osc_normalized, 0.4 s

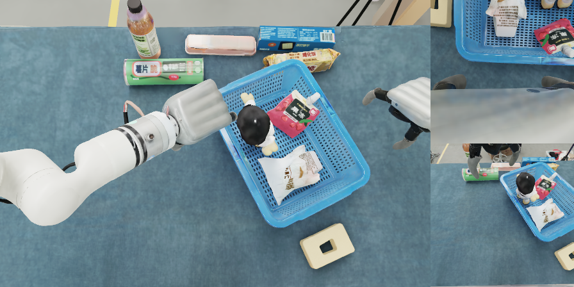R 393 -360 196, -15 27 -95, 88 48 0, 94, tips -16 75 137, -26 159 141, -30 80 95, -44 83 74, -59 83 63. L 360 13 247, -2 4 -100, 51 -86 -4, 93, tips 0 74 138, 10 159 145, 25 82 91, 38 85 75, 54 87 61. Camera 167 -4 841, 27 -2 -96, 0 -100 2

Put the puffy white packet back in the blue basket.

[0.015, -0.061, 0.028, 0.000, 0.000, 0.000, -0.91, 0.000, 0.000, 0.000, 0.000, 0.000, 0.000, 0.000, 0.000, 0.000, 0.000, 0.000, 0.000, 0.000, 0.000, 0.000, 0.002, -0.001, 0.000, 0.000, 0.000, 0.000, -1.00, 0.000, 0.000, 0.000, 0.000, 0.000, 0.000, 0.000, 0.000, 0.000, 0.000, 0.000, 0.000, 0.000, 0.000, 0.000]
